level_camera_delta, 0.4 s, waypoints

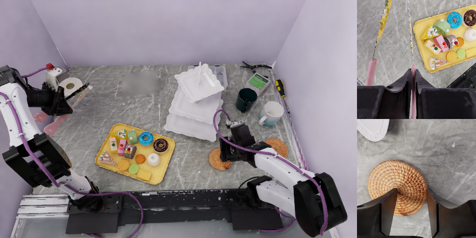R 225 921 385, -19 86 47, 98 11 19, 50. L -382 684 460, 50 72 48, 80 -17 -58, 5. Camera 941, 1 85 53, 100 -2 0

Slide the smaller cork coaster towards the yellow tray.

R497500499502506500501 L500500500500500500495
